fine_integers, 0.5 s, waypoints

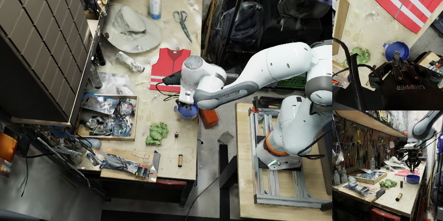R 429 -146 98, 0 -1 -100, -83 -56 1, 17. Camera 475 493 1265, 4 -46 -89, -100 -9 0
42864,-14603,9763,27629,-14769,32,1735

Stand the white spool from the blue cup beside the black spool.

42048,-9251,8968,23390,-12977,8144,46
